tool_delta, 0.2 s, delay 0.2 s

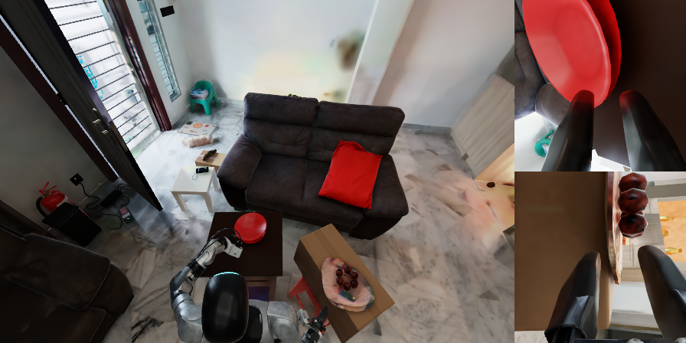R 278 1075 197, 64 10 76, 8 -99 6, 28. L -129 966 475, 42 72 56, -42 70 -58, 20. Camera 1808, -1 71 70, 100 2 0

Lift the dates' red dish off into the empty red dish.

R501497497502500500501 L500497498501501499501
